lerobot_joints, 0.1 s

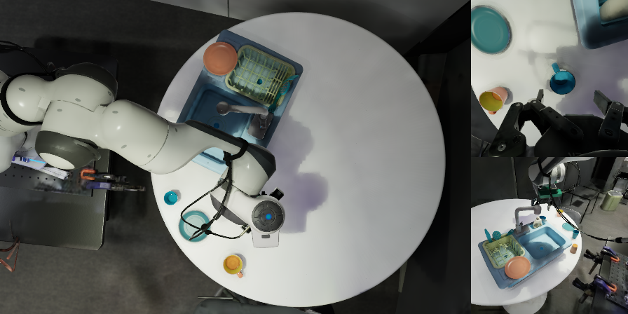R joints 8 42 -27 -93 25 130 11, 669 -169 98, 1 2 -100, 63 78 2, 84. Camera 591 -130 1516, 0 7 -100, 100 7 0
{"j1.pos": 7.9, "j2.pos": 42.3, "j3.pos": -26.7, "j4.pos": -92.8, "j5.pos": 25.1, "j6.pos": 129.9, "j7.pos": 10.6, "grip.pos": 100}

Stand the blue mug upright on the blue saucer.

{"j1.pos": 8.4, "j2.pos": 43.0, "j3.pos": -27.4, "j4.pos": -92.6, "j5.pos": 24.7, "j6.pos": 129.7, "j7.pos": 10.4, "grip.pos": 100}
